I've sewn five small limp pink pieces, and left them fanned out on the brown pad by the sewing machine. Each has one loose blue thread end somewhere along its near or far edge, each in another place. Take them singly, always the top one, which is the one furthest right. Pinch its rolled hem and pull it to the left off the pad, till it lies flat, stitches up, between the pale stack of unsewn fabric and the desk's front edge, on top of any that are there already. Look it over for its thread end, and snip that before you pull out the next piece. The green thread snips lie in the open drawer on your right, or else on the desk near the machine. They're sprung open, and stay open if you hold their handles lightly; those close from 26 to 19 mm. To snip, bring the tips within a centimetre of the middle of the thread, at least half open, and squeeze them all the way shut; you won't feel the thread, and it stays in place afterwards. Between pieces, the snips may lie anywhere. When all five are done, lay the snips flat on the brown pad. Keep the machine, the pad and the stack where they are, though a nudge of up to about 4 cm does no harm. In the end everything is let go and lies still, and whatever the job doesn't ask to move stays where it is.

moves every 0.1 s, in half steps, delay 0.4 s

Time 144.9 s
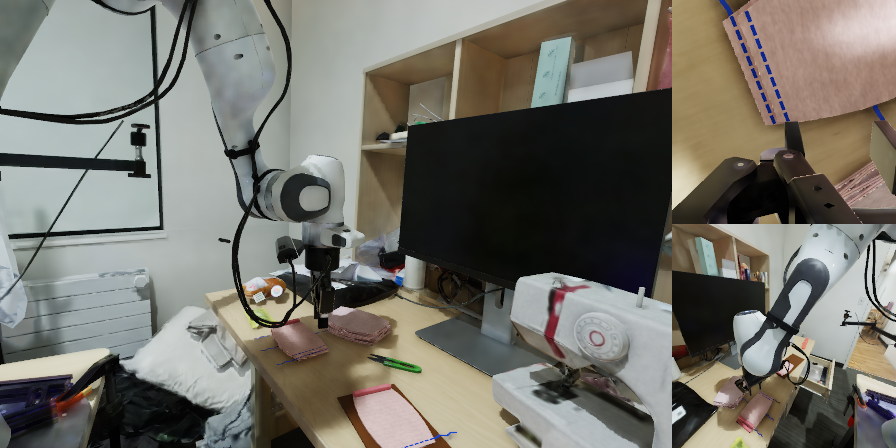C509 R498580418500600499480501598041e437434359

R587524479501546502500
R580524483500542500500
R585524480500542500500
R586524477501544502500
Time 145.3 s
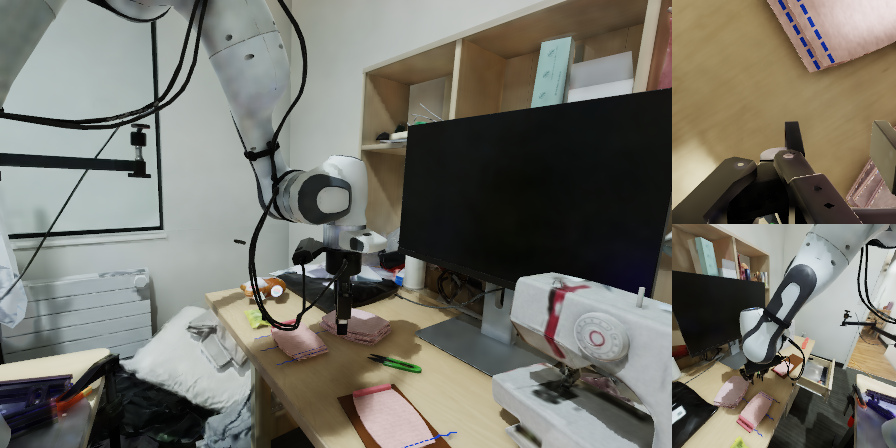C509 R508580413500600499497501600041e440436359

R581524480501542502500
R579528481503544501500
R573532487502542499500
R560532492500538500500
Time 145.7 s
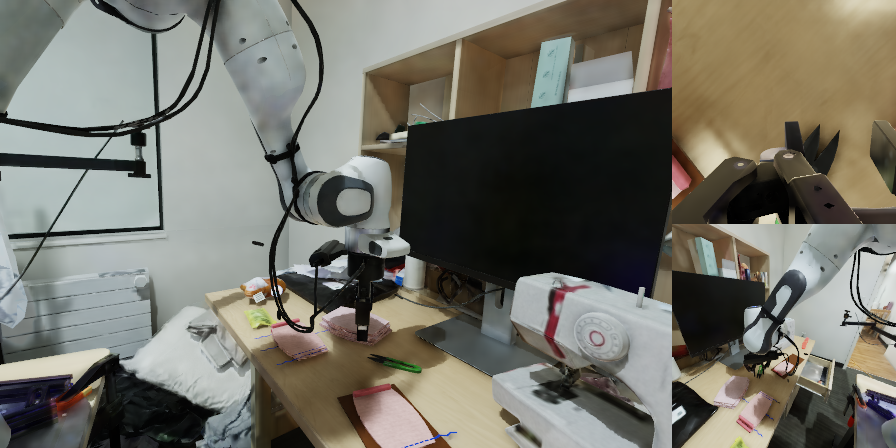C509 R519580407500600499516501599041e443439358

R544542501501526502500
R532548508501516502500
R525550509501510502500
R521548509500508500500
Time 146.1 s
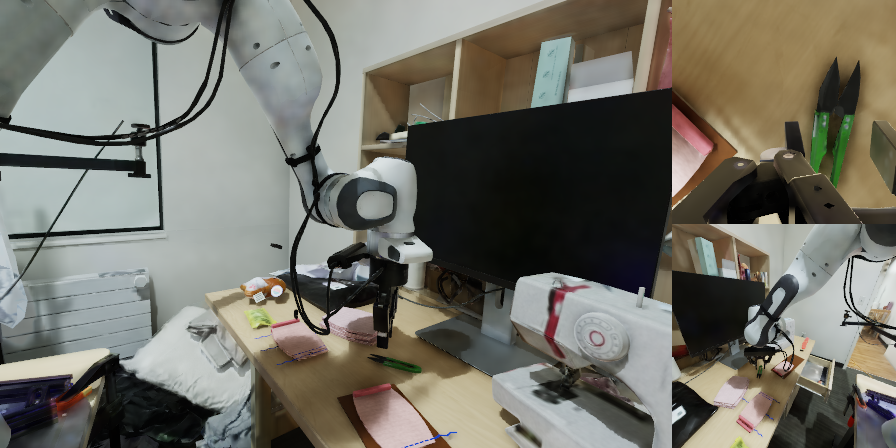C509 R530581401500600500537500593041e448443358

R521544509502508499500
R521542509502508499500
R521540509502508499500
R521538509502508499500
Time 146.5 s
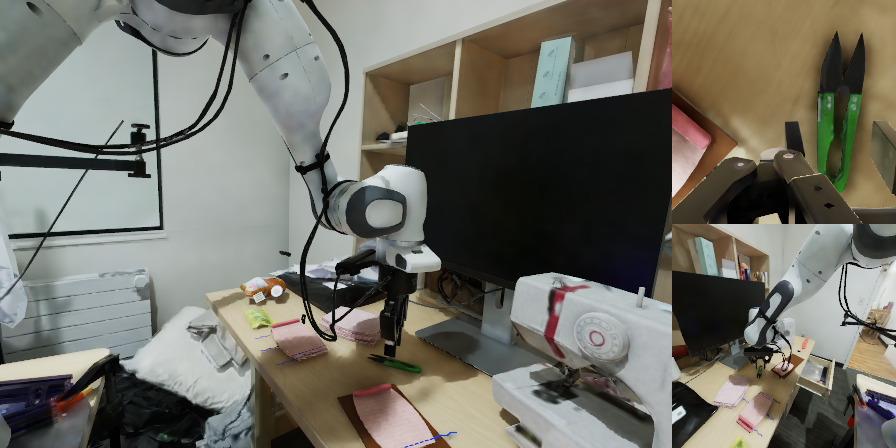C509 R532585401499600499540501592041e450446359

R519536510503506496500
R518532511503506496500
R516526512503506496500
R518524513503506496500
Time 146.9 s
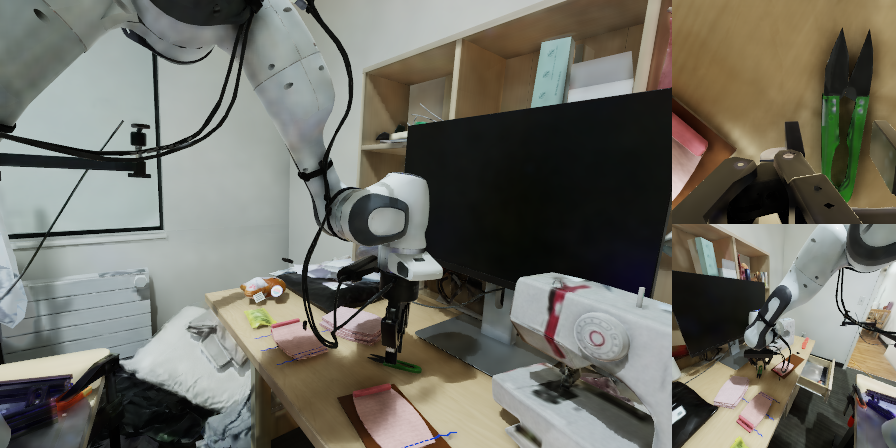C509 R532588400498600499541502591041e451448360

R518522513503506496500
R517522514503506496500
R515520510503506496500
R510516506
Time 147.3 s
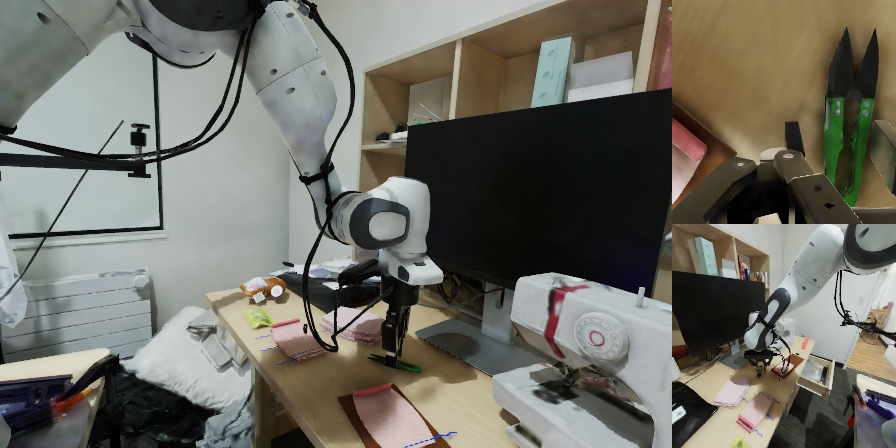C509 R533589400498600499541502591041e452449360

R506508503
hold
R499496503
R498494501
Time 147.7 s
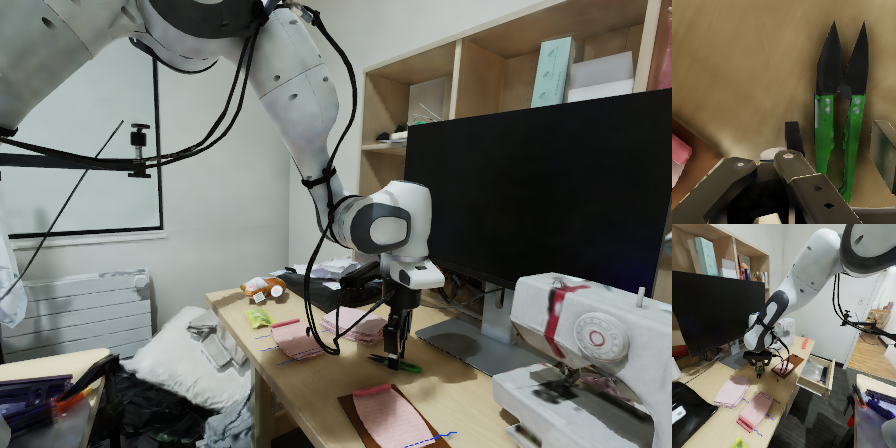C509 R534592401499600500543500590041e453451361

R497496499
R496496497
R496496497
R496496497
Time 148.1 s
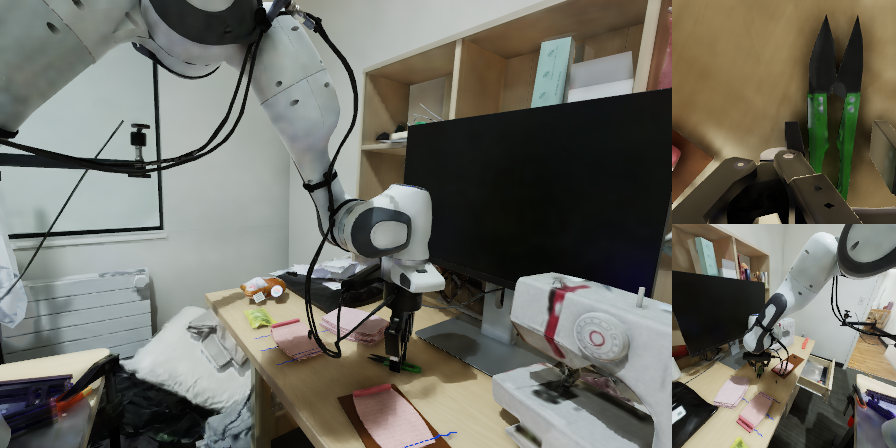C509 R535592402500600500544500590041e454452362

R496496497
R496496497
R496496497
R496498497
R496498497
R496498497
R496498497
R496498497
R496498497
R495498498
R495498498500500500481
R497496499500500500481
R497496499500500500484
R498498501500500500495
hold
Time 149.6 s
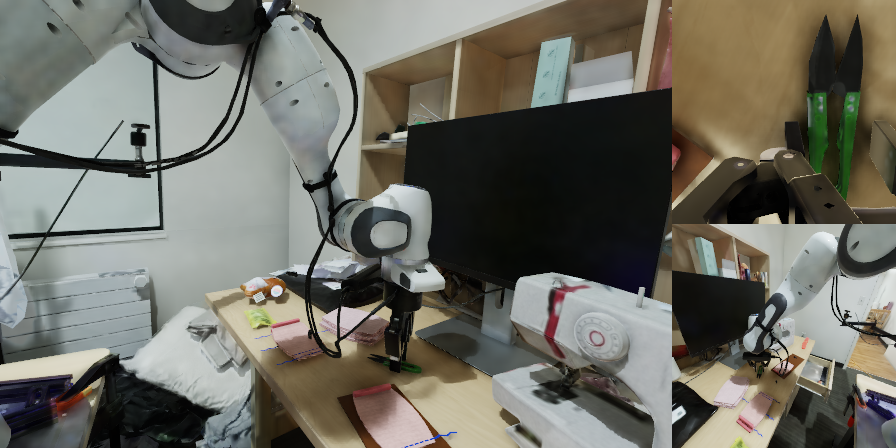C509 R535593402500600500544500590038e454452362

hold
hold
hold
hold
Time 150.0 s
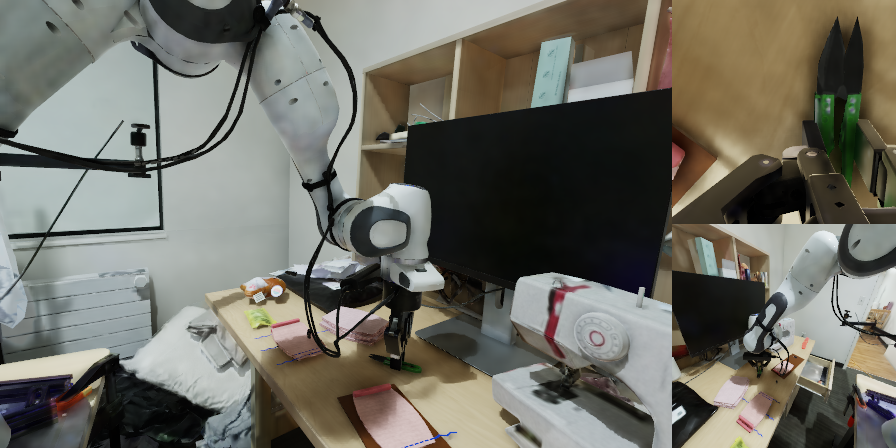C509 R535592401500600500544500590022e453452362

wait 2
R493470504499506498500
R483438507496514497500
R465428511492526493500
R443426513489534492500
R426448511488542491500
R418470509485544490500
R418488505484546488500
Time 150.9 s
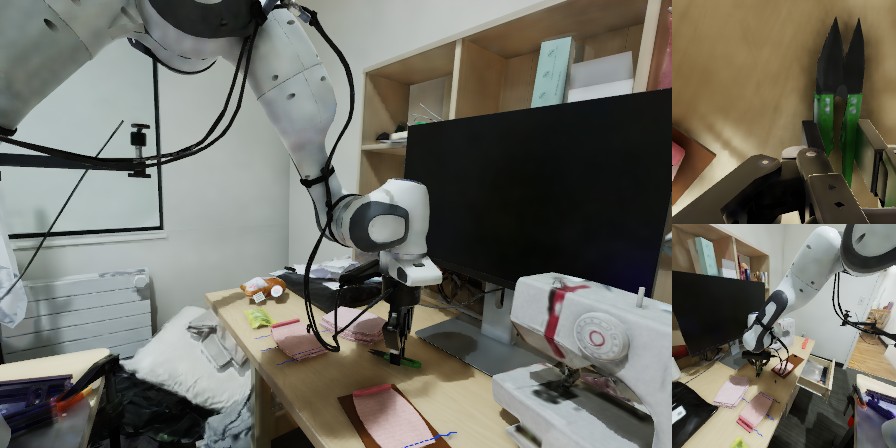C509 R534587403502600499549499587023e450449363

R421498503483548486500
R428502506485548485500
R436502508486548483500
R443506516488538486500
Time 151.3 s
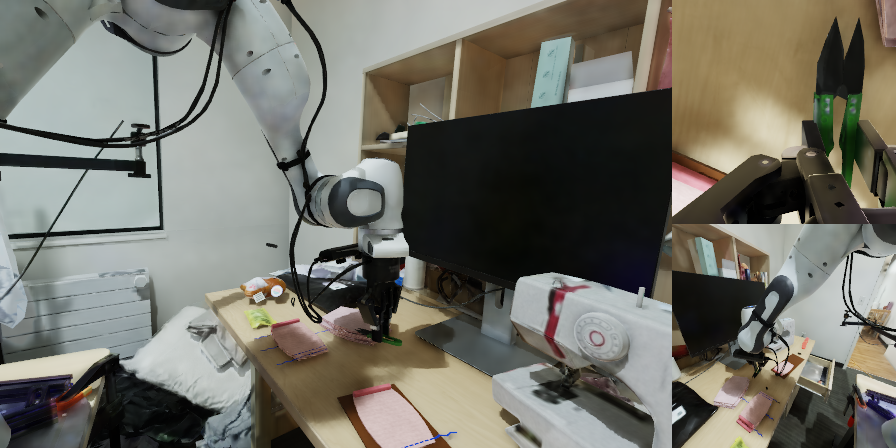C509 R523580407505600493567502574023e440442367

R450510521490528487500
R462510521492518490500
R474512519494510494500
R486514517495504496500
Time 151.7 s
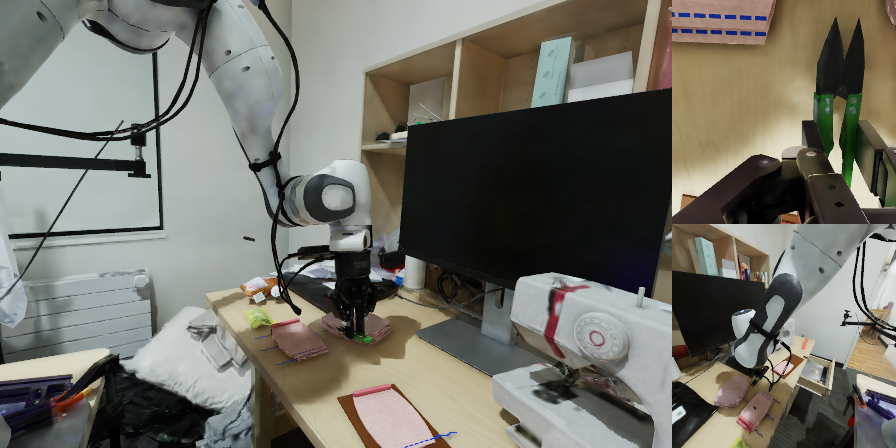C509 R512581409508599485582502557023e432440371

R496516514
R500518512
R502520512
R502522515
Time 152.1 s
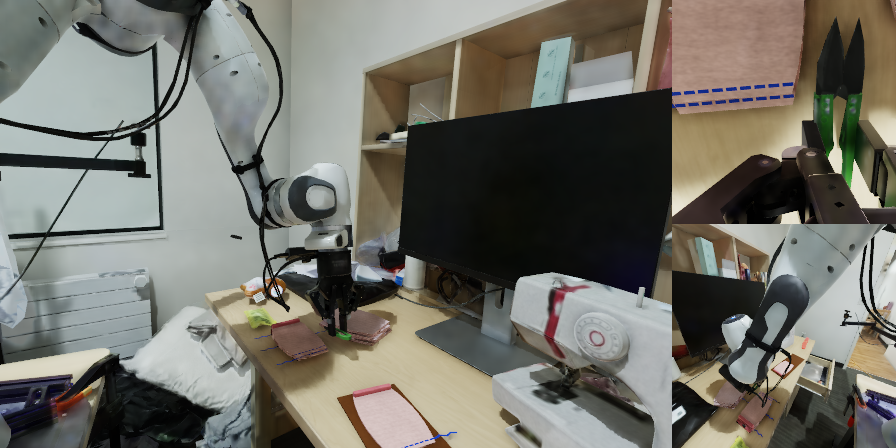C509 R504583414509598482588501548023e427439375

R503522517
R506524515
R510524513
R513522511
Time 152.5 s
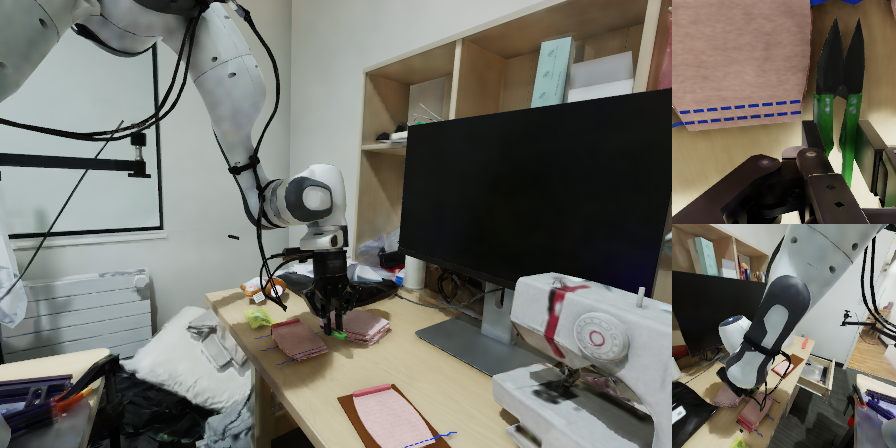C509 R502583415509598481588501547023e427440375

R515520510
R516516512
R517516514
R517514514
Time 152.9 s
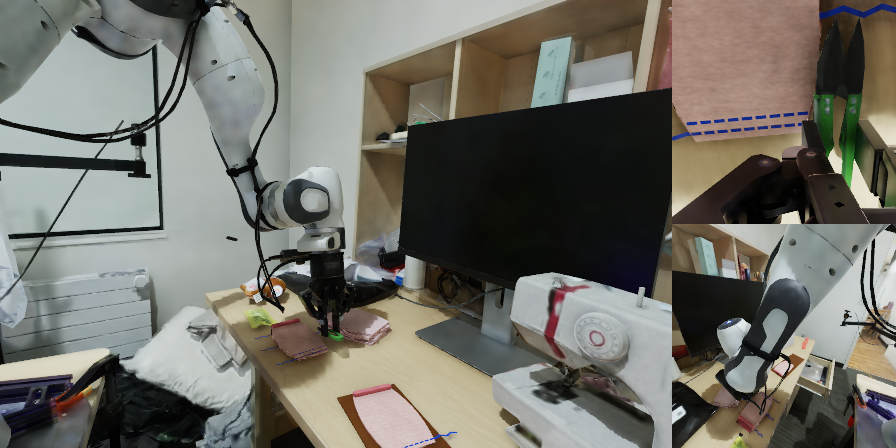C509 R501585415509598481588501547023e426440376

R517514514
R516514512
R512512509
R509508504
R505502502
hold
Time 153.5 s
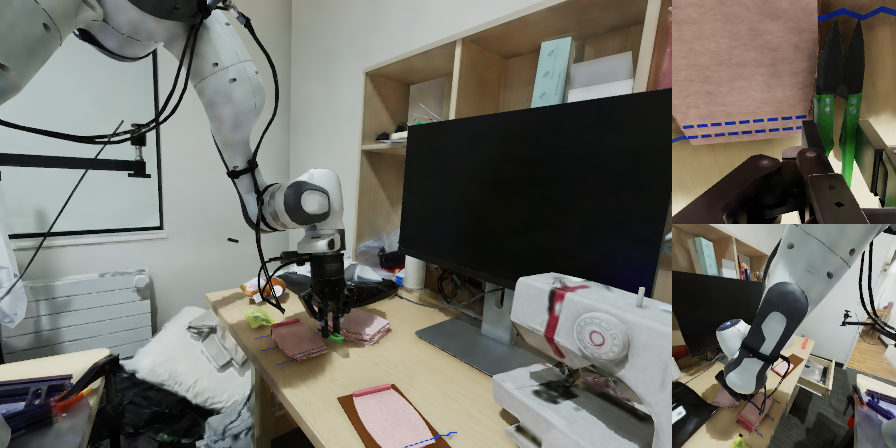C509 R501586416510598480588501548023e427441377

R502496499
R497496499
R496496497
R495496498
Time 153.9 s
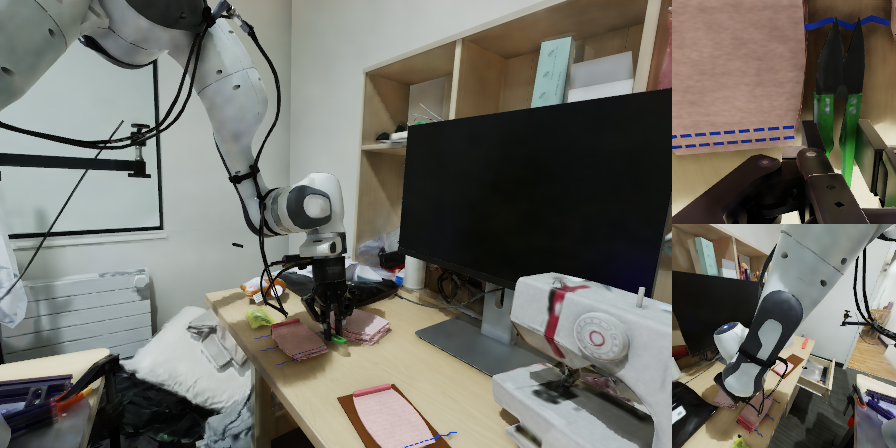C509 R503587417511597480588500548023e427443379

R495496498
R495496498
R496496497
R496496497
R496496497
R496496497
R496496497
R496496497
R496498497
R495498496
R495500496
R496500497
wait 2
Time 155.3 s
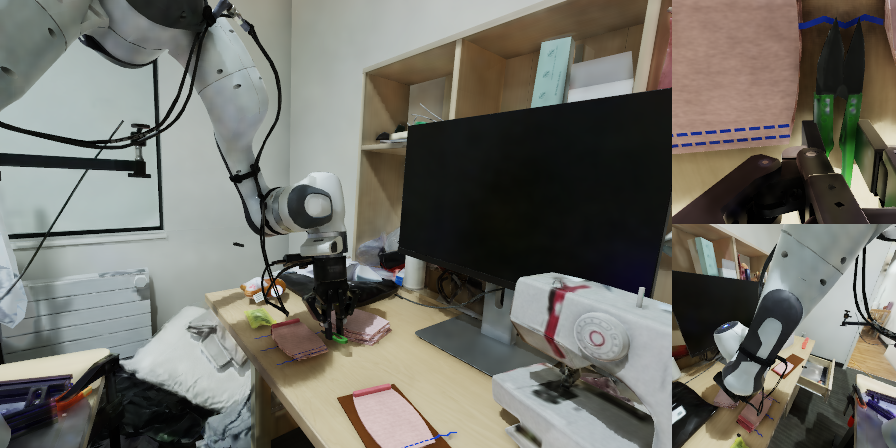C509 R503587417511597480588500548023e428443378

hold
hold
R500500500500500500478
R501500502500500500478
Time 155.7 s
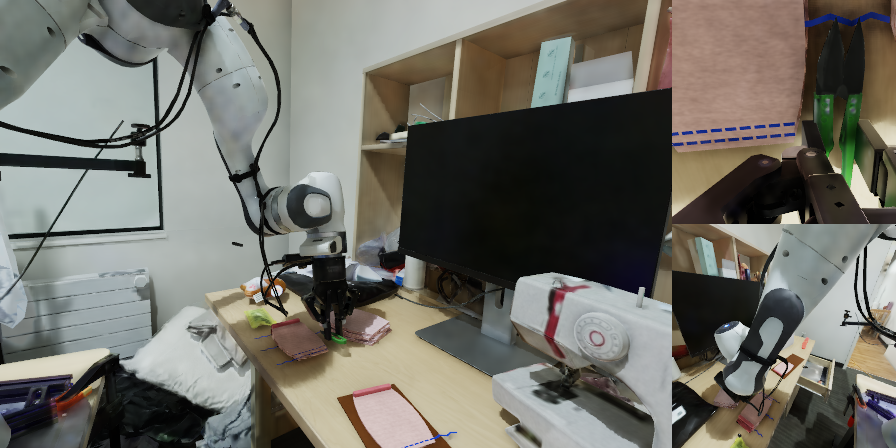C509 R502587416510597480588500548023e427443378

R500500500500500500481
R501500502500500500484
R500500500500500500484
R500500500500500500484
hold
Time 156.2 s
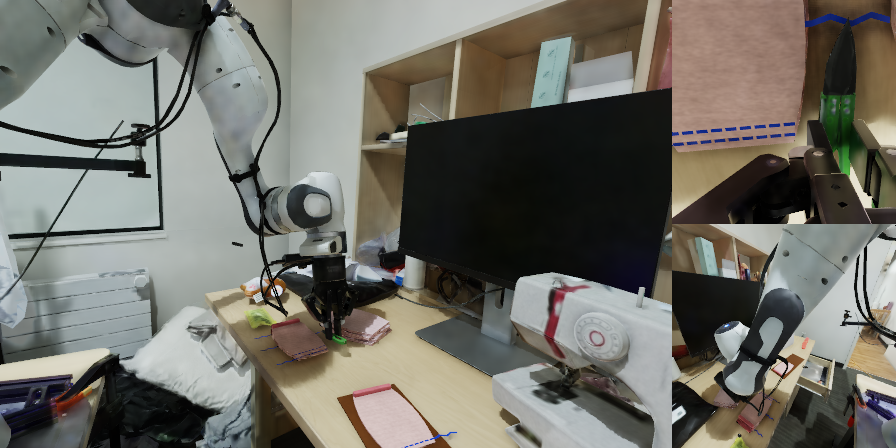C509 R502587416510597480588500548017e428442377

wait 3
R517480486501498502490
R532462471503494501490
R547462465506480506490
R552470462508468510490
R559486462510458513490
R564500467512454514490
R571508472514454513490
R577512478517454514490
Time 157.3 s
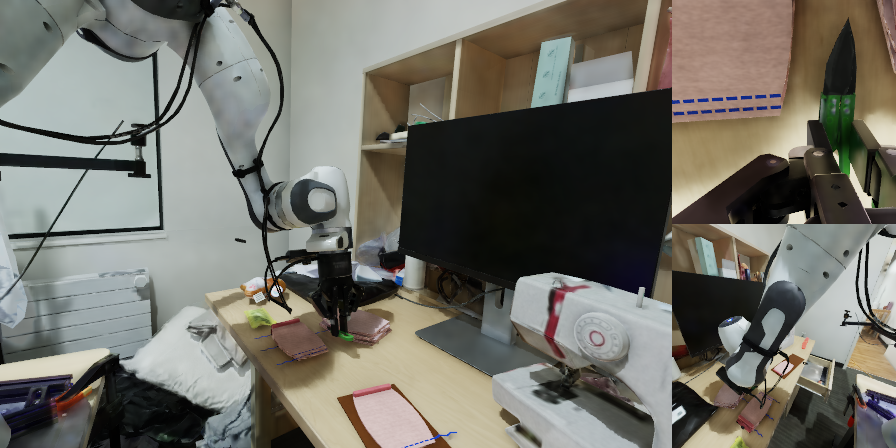C509 R508582413511598482584501554017e430441374

R578514484517452514490
R581518489517452514490
R577528491514456513490
R568538494512460514490
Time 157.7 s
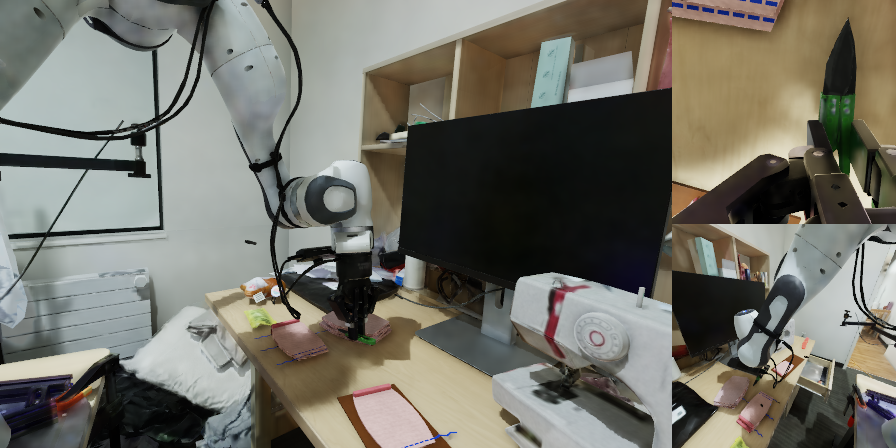C509 R517581406507599489569503573017e437440367

R548540500509472511490
R538546506507484508490
R530546508504492507490
R525546511503496505490
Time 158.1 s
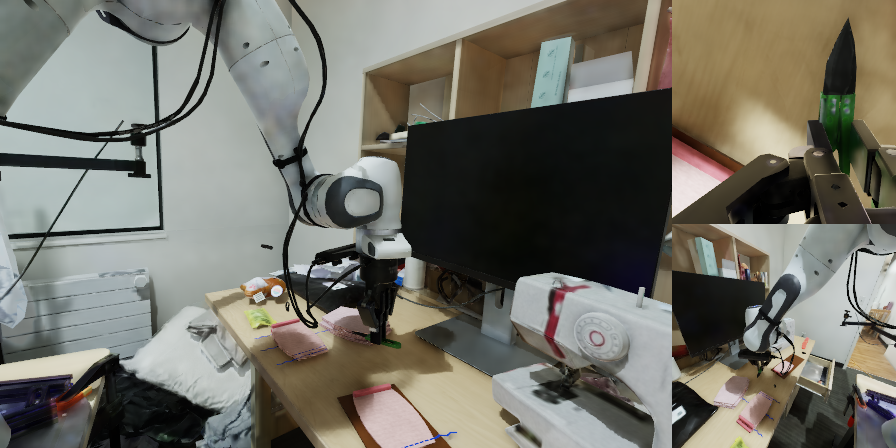C509 R526581403504600496552501586017e443441362

R524542510
R524540507
R525538504
R524538502
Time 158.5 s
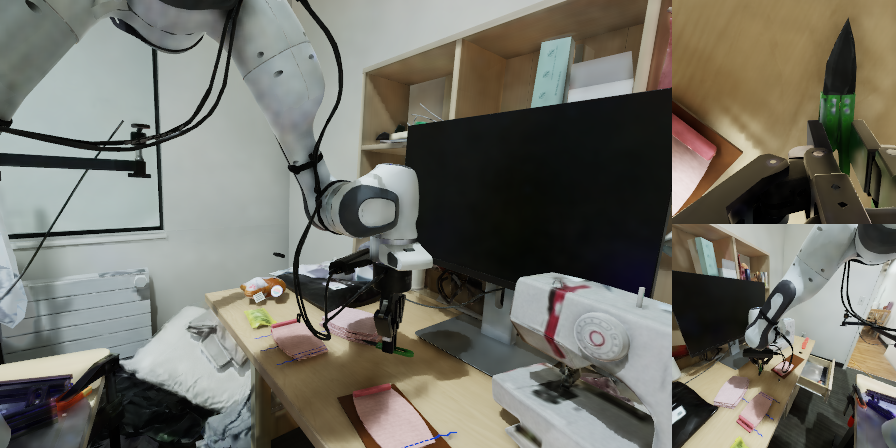C509 R531585401502600499543500590017e448445360

R523532503
R519532505
R516530507
R514528508
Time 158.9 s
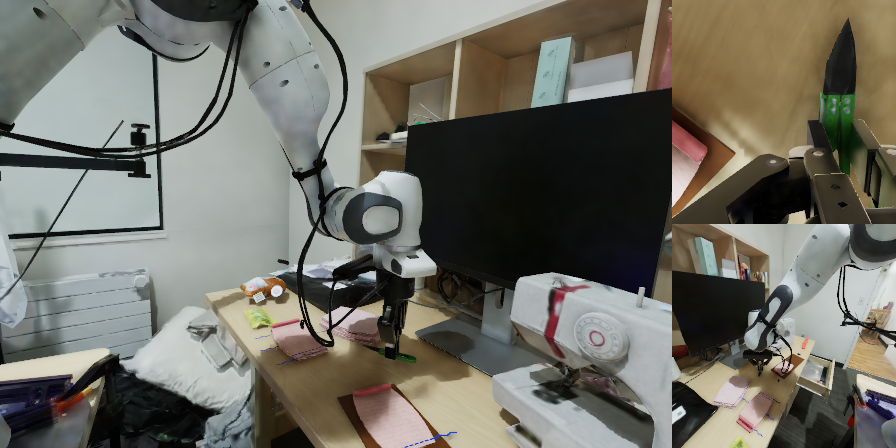C509 R532587401501600499543501590017e450447361

R512526509
R514522508
R514522508
R514522508
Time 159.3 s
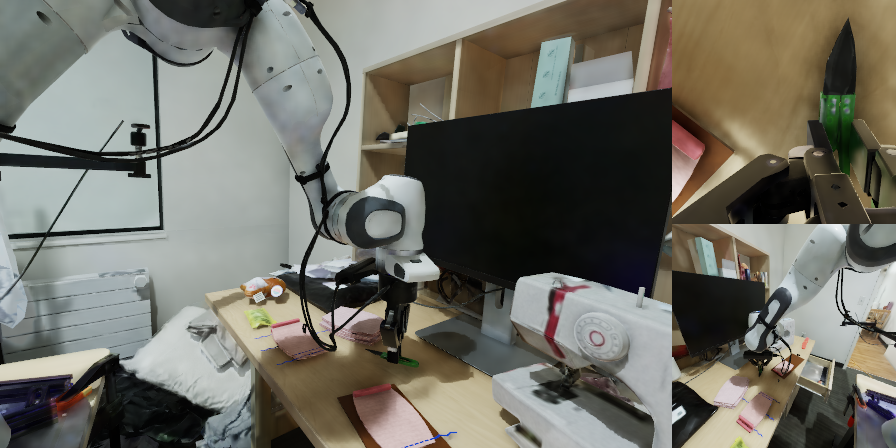C509 R533589401501600498543501590017e451448361

R512520505
R509516504
R505508502
hold
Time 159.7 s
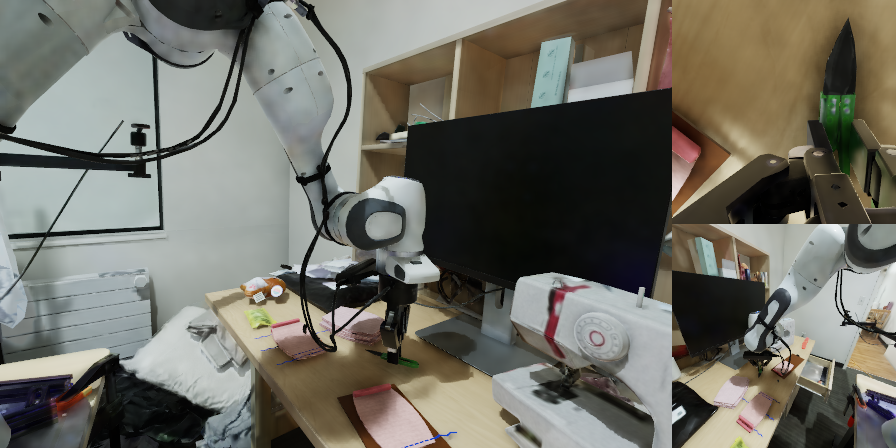C509 R533590401501600499543500590017e452449361

R497498502
R495498498
R495498498
R495498498
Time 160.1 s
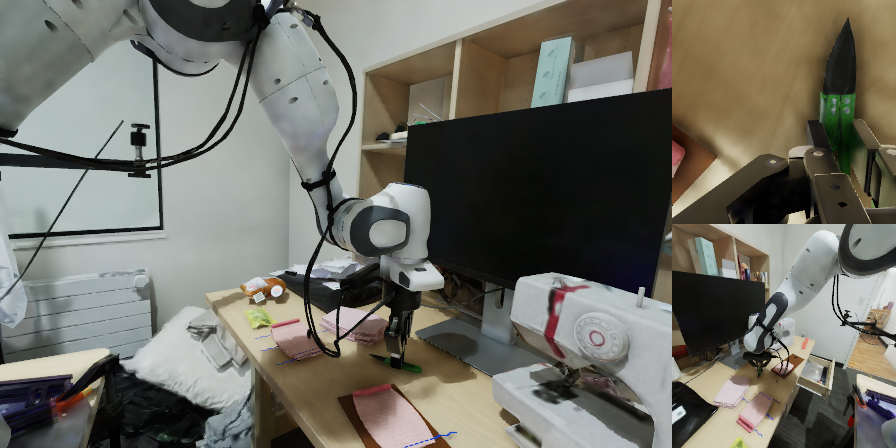C509 R535592402500600500543500590017e453452361

R495498498
R495498498
R496498497
R496498497
R496498497
R496498497
R496498497
R496498497
R496498497
R496498497
R497498499
R497498499
R497498499500500500518
R497498499500500500518
R497498499500500500518
R499496498500500500516
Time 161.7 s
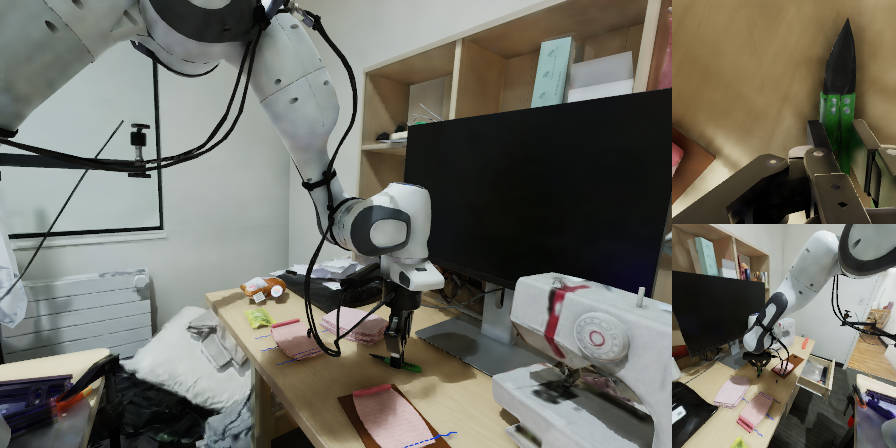C509 R535592402500600500543500590017e453452361

R500496500500500500506
R503494501
R503496501
hold
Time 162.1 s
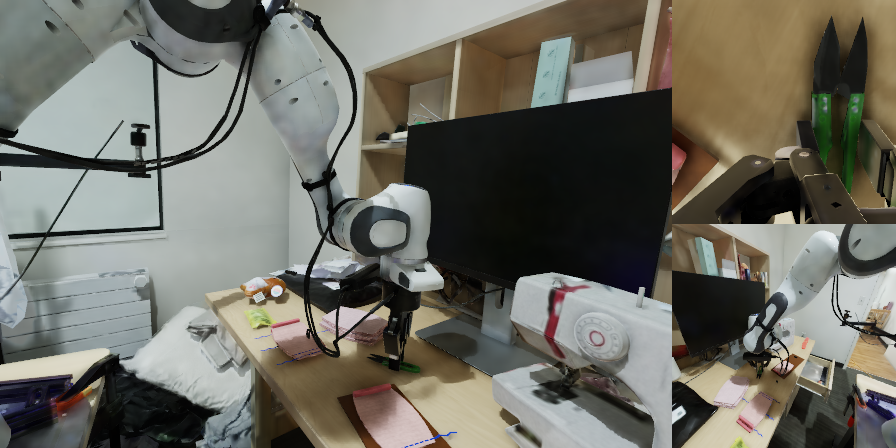C509 R534592402499600500543500590035e453452361

hold
hold
hold
hold
